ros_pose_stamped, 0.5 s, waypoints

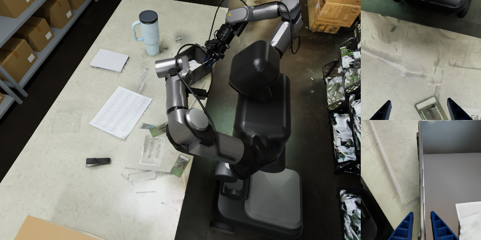R 263 -365 89, 37 53 -77, 82 -58 0, 19. L 312 -7 142, -17 -4 -99, -26 97 0, 59. Camera 183 570 1021, 12 -50 -86, -97 -24 0
right_pose: {position: {x: 0.2626, y: -0.3645, z: 0.0894}, orientation: {x: -0.834, y: -0.432, z: -0.303, w: 0.159}}
right_gripper: {position: 0.0194}
left_pose: {position: {x: 0.3120, y: -0.0066, z: 0.1424}, orientation: {x: 0.129, y: -0.988, z: 0.011, w: 0.086}}
left_gripper: {position: 0.0594}

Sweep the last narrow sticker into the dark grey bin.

right_pose: {position: {x: 0.2564, y: -0.3741, z: 0.1556}, orientation: {x: -0.834, y: -0.435, z: -0.301, w: 0.156}}
right_gripper: {position: 0.0622}
left_pose: {position: {x: 0.3119, y: -0.0066, z: 0.1423}, orientation: {x: 0.129, y: -0.988, z: 0.011, w: 0.085}}
left_gripper: {position: 0.0599}
